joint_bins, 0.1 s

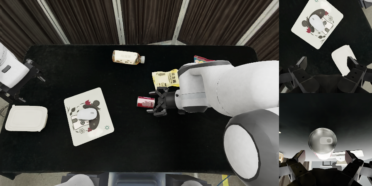R joints 0 19 8 -144 88 130 -23, 417 -48 52, 7 81 -59, -100 9 0, 85. L joints 0 -31 16 -145 11 113 83, 357 377 306, -3 2 -100, -88 48 3, 85. Camera 148 -11 845, 37 2 -93, 5 -100 0

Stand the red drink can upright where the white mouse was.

128 130 128 129 129 129 127 254 128 128 128 128 128 128 128 255
